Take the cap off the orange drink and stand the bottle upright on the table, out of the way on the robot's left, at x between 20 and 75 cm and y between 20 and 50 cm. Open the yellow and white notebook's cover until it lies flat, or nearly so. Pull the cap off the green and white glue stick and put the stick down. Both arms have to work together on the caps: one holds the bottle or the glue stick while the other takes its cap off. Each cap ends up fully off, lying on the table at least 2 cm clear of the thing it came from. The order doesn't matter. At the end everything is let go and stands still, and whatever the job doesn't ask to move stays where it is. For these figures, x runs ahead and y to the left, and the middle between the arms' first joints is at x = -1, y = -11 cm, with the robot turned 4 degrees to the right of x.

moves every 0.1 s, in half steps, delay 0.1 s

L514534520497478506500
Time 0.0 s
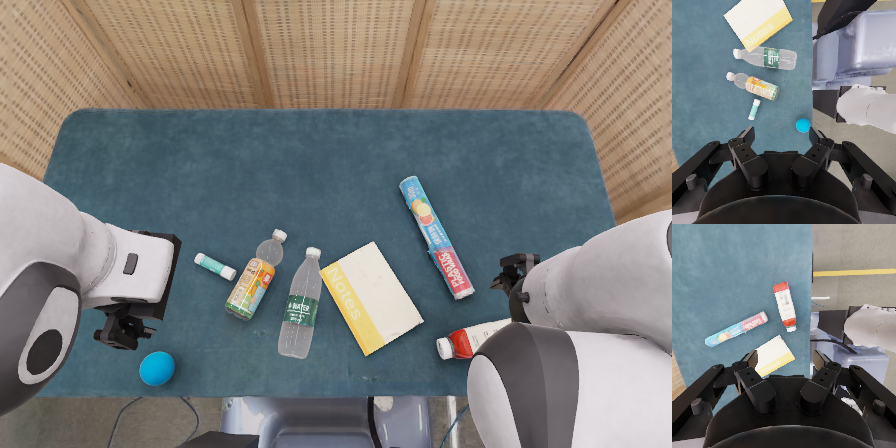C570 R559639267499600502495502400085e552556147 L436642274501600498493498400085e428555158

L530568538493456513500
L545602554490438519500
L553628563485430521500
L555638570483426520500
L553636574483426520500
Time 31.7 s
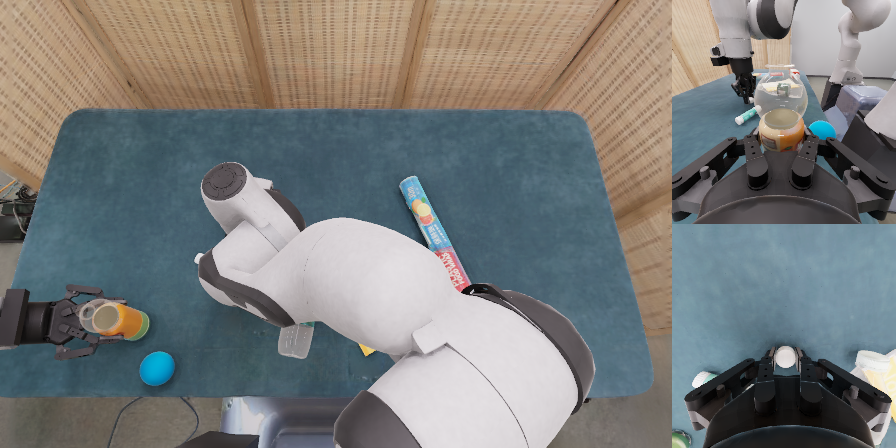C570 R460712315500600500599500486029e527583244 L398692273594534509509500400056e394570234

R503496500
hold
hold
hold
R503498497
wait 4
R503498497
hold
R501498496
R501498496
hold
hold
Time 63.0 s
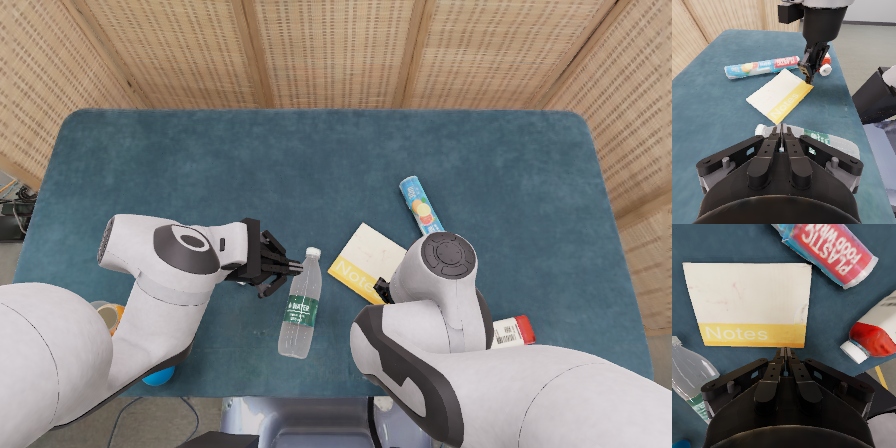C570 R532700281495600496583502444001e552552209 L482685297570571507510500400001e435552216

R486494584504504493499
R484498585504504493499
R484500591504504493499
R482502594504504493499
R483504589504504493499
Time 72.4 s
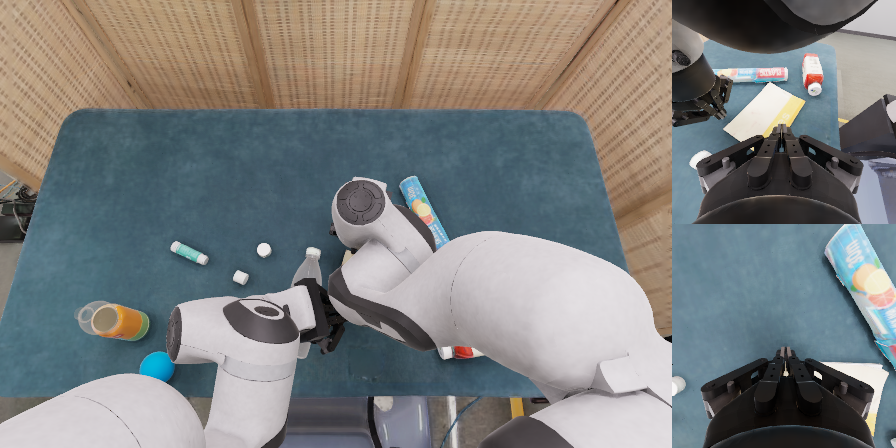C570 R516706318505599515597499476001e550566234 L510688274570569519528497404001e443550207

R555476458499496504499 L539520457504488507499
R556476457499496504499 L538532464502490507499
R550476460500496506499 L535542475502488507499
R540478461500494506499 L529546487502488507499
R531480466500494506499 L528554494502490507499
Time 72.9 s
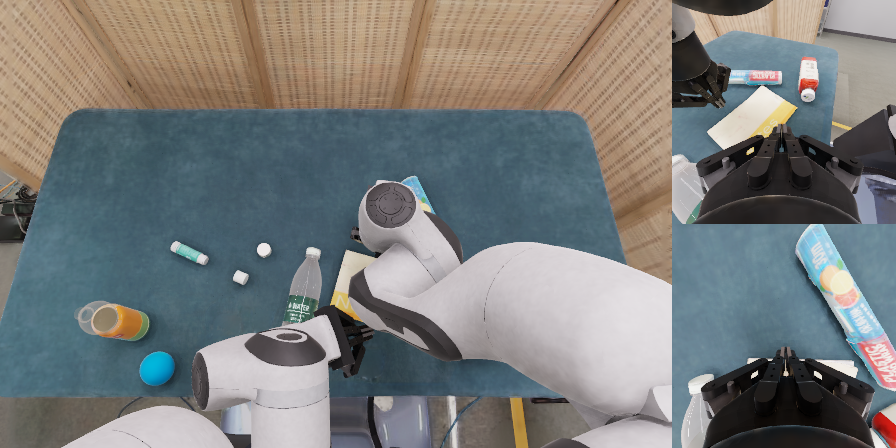C570 R527704315506599514597497476001e553563230 L517690267568568526537499407001e445551207

R522482469500496506499 L523554500500492508499
R514484471502496507499 L518554504500494508499
R508484474503496506499 L514550505497496509499
R507486476503496506499 L510546507497496509499
R502486477501496504499 L506538506500496508499
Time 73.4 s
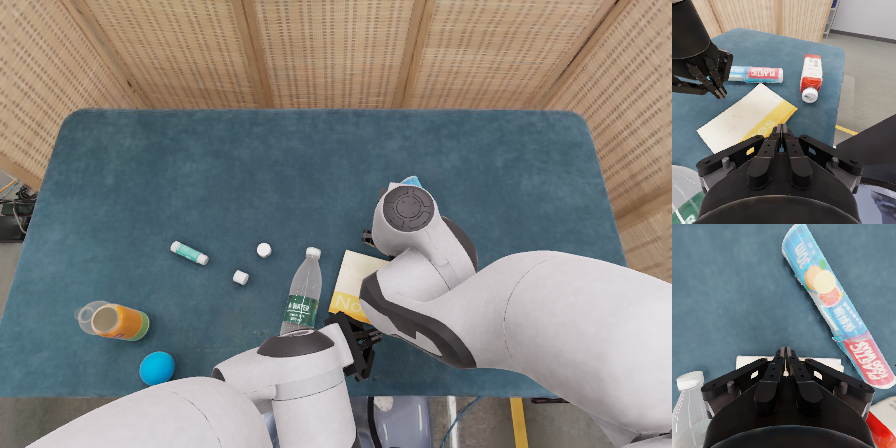C570 R531703313506599514597498476001e555562228 L521695267567568528540498409001e448553214

R501488479501496504499 L503538506500496508499
R500488480501496504499 L504538504500496508499
R500490480501496504499 L506540506500496508499
R500490480501496504499 L504536504500498508499
R500490480501496504499 L503532503499498507499
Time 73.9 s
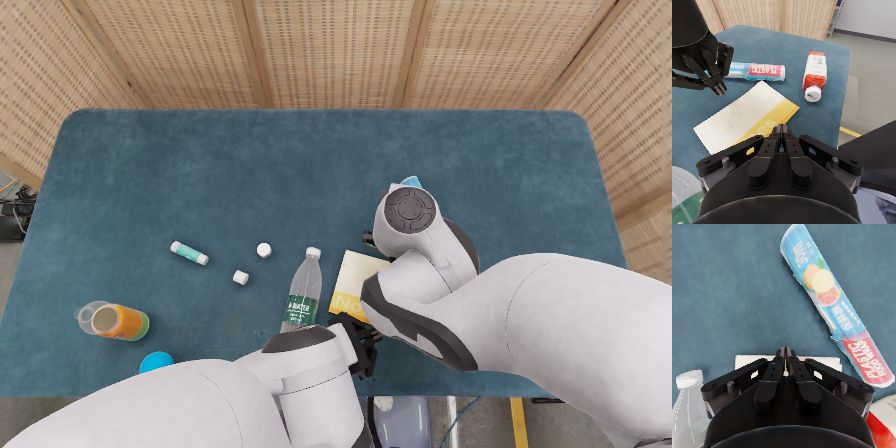C570 R531703312506599514597498476001e555561227 L522697267566568530543499409001e449554217

R500490483501496504499 L500528503499500507499
R500490489 L500524503499500507499
R500494494 L499522501502500507499
L499522501502500507499
L499520499500500506499
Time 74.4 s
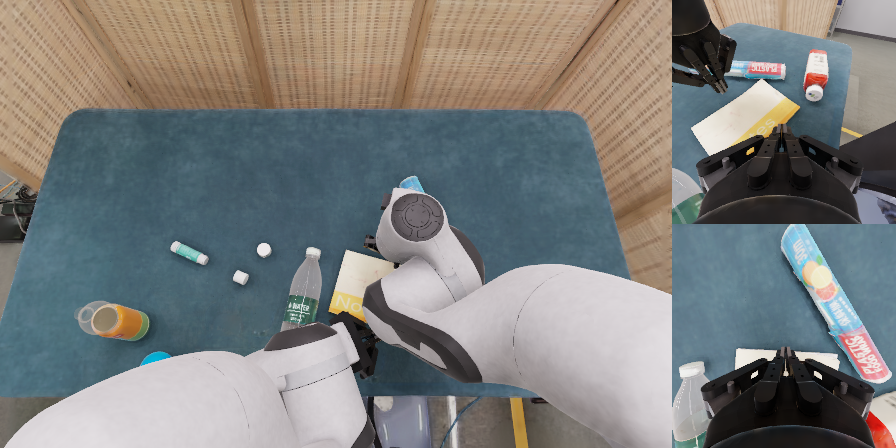C570 R532701310504599515598500478001e555560225 L522699268566569531543499410001e450555219

R497504503 L500514500
R497504503 L500508500
R499504504
R499504504
R499504504
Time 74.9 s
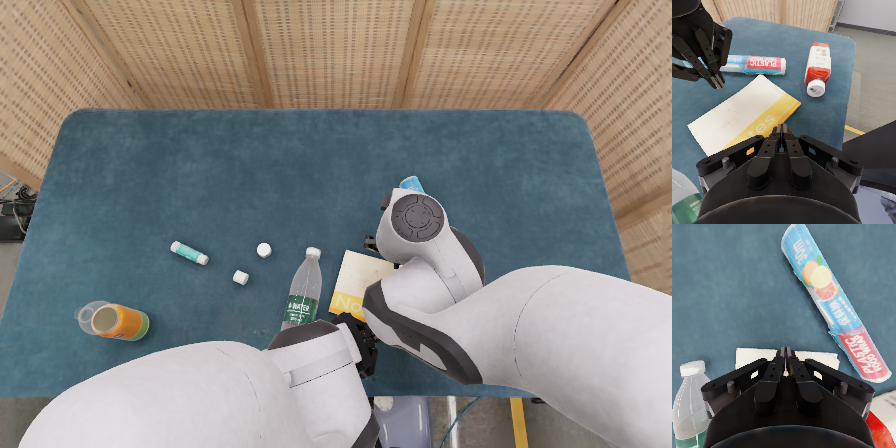C570 R531701310504599515598500478001e555559224 L522702268564571530543499410001e452557221

R499504504 L500496500
R499504504 L499496499
R499504504 L499496499
R499504504 L499496499
R499502504 L499496499
R499502504 L499496499
R499500504 L499496499
L499496499
L499496499
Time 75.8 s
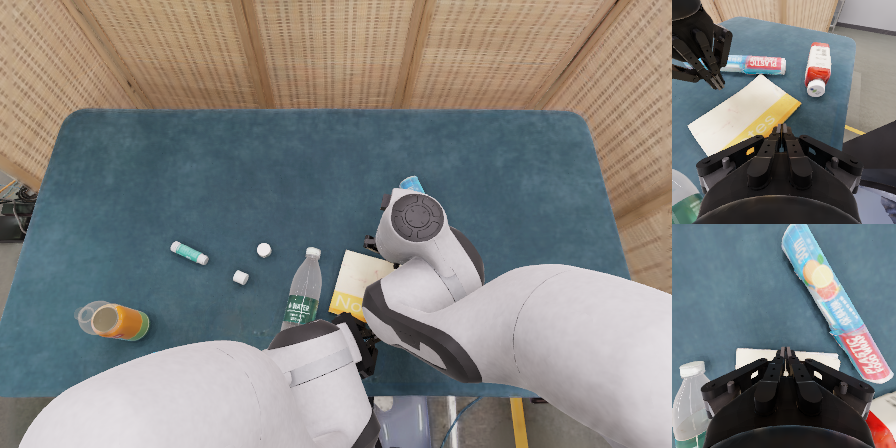C570 R531702310503599515598500478001e555560225 L522702268564571530543500410001e452557221

L499496499
hold
hold
hold
hold
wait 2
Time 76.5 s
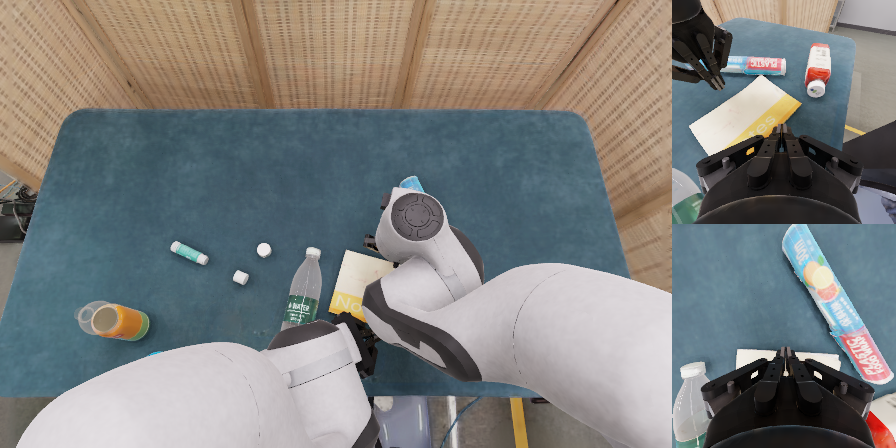C570 R531702310503599515598500478001e555560226 L522701268564570530543500410001e451556221

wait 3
R501514504500504500499
R500526508500506500499
R502536513500508500499 L502512510
R503542517500510500499 L500524517
R503532517501508499499 L499526518
R503528517501506499499 L500534523
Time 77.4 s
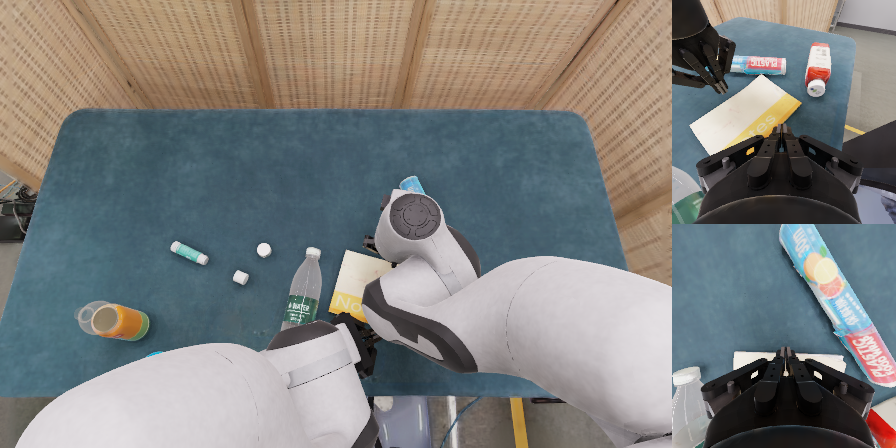C570 R531707311503599513597500475001e555562229 L521702268564571530543500410001e451557221

R502522516504506499499 L502540527
R502516513504504499499 L506538525
R503514511 L506538525e523526539
R503512508 L506538523e523524536
R503510508 L509536517
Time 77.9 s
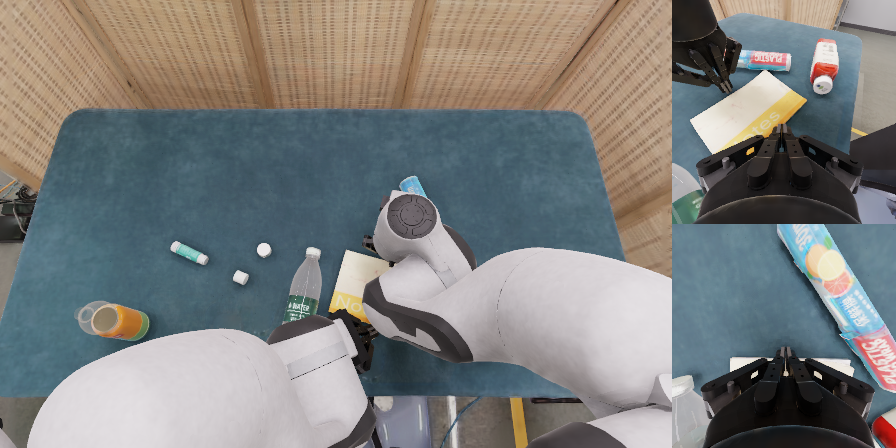C570 R531710312503599513596500474001e555564232 L520705270563571531545499411001e453558224

R503510508 L510534513
R503512508 L509532511
R503512508 L509530511
R503512508 L507530513
R504512507 L507530513
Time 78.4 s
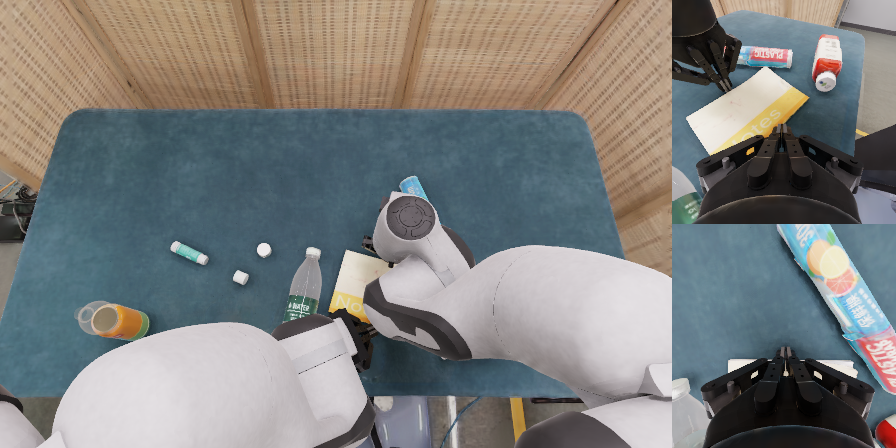C570 R531712312503599513596500474001e555565233 L520707270563571531545499411001e454559226

R504508507 L507528513
R504508507 L507526513
R504508507 L507522513e519516518
R504508507 L509520511e517514517
R504508507 L509518511
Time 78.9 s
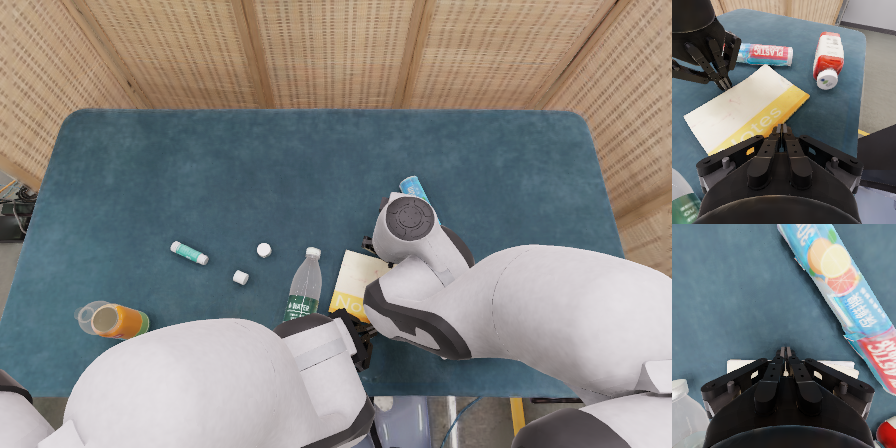C570 R531712312504599513596500474001e555566233 L520708270563571531545499411001e455560227

R504508507 L510518510
R504508507 L507518510
R504508507 L503514508
R504508507 L501510504
R500500500500500500499 L500500500500500500499
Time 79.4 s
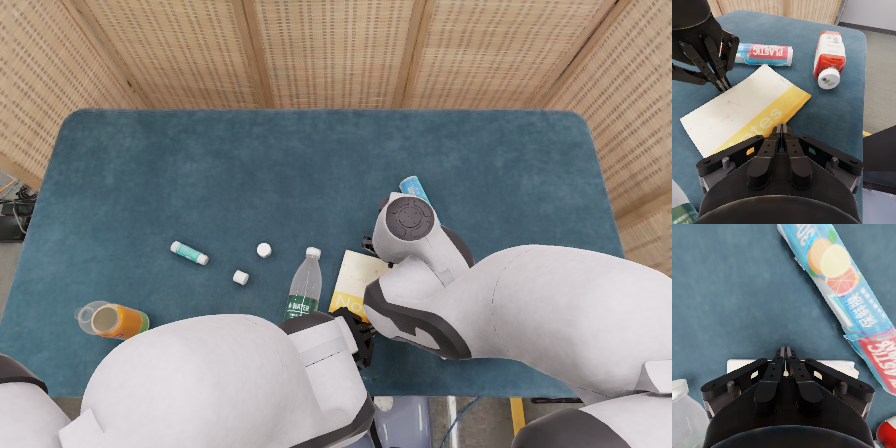C570 R531712312504599513597500474001e555565233 L521710271564570531543499410001e456561228

hold
R501498499
R500496497
R501496496
R501496496
R501494493503502500499
R500490489 L500502500
R498490482 L500504500
R498490476 L500504500
R495490468 L500504500
R492490459 L500504500
R491490452 L500504500
R489492442 L500504500
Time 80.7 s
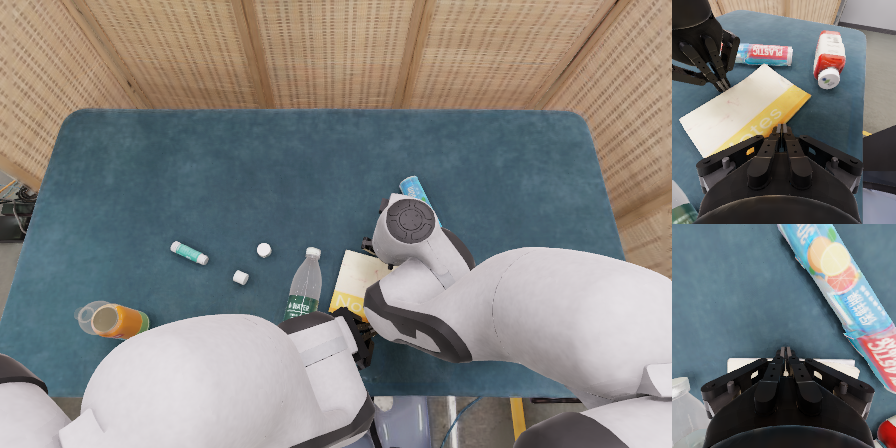C570 R531711311503599514596501473001e555565232 L521710271564570530543499410001e456561228

R489496439 L500504500
R488498438 L500504500e511502494
R491498438503502497499 L500504500e513502493
R492496439506502494499 L500504500
R495490442511502494499 L500504500
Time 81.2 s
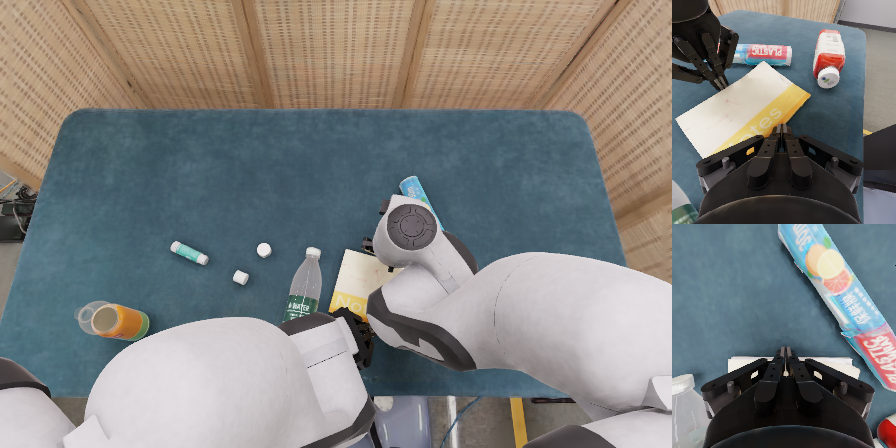C570 R530709311503598517596502473001e554564231 L521710271564570531543501409001e457561227

R498484445513502493499 L500504500
R501482445500502497499 L500504500
R501480445484502502499 L500504500
R501480445468502508499 L500504500
R501482445453498511499 L500504500
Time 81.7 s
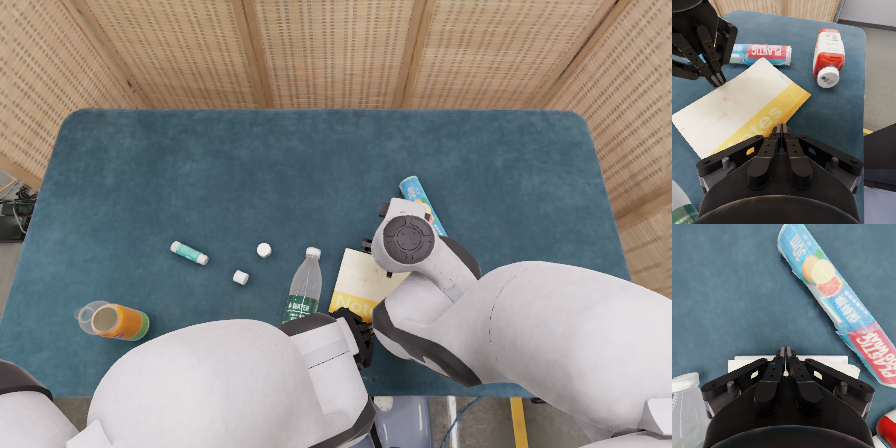C570 R530706311504598519596502472001e553562228 L521710271564571531542501409001e457561227

R501486445445496511499 L500504500
R501490445441496512499 L500504500
R501496445438496512499 L500504500
R499502446437496514499 L499504501
R498508448435496515499 L499504501e511502494
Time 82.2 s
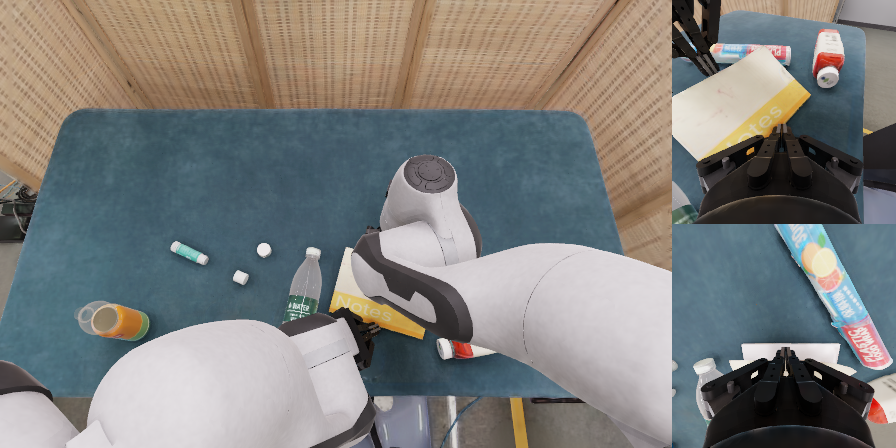C570 R530699309496600493596502471001e558562227 L521710271564571531542501409001e458561227

R498510448434496517499 L499504501e513502493
R498508448435496515499 L499504501
R496506446438496515499 L499504501
R494504469458498512499 L499504501
R493494493476500510499 L497504500
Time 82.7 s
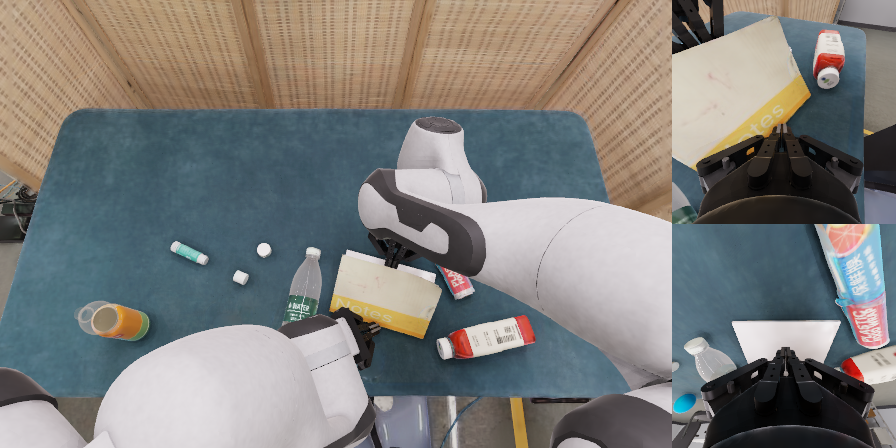C570 R530699301488589455596499472001e562568236 L522710272564570531542501409001e459561225

R493484502486500506499 L496506499
R494478500490500504499 L496506499
R494474497492498503499 L496506499
R494476497493498502499 L496506499
R500482497 L496506499
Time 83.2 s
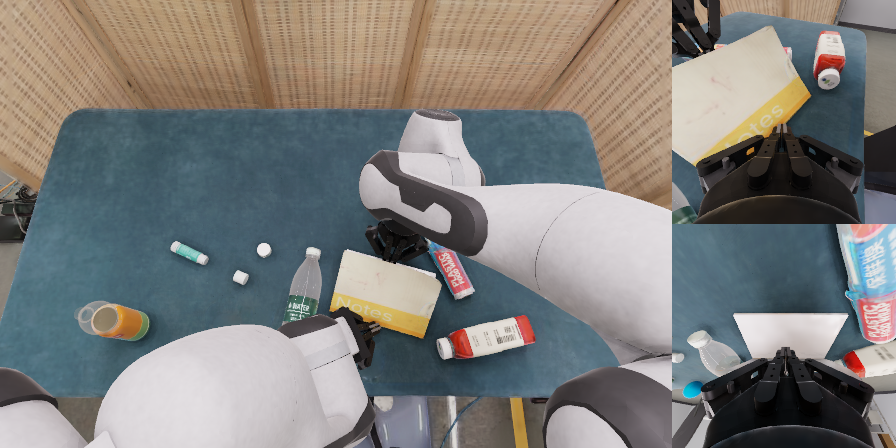C570 R528697301485586450596500472001e563571239 L522710272564570531543501410001e459561225

R503488497 L496506499
R506492497 L496506499
R506494497 L496506499
R507494498 L496506499
R507494498 L496506499
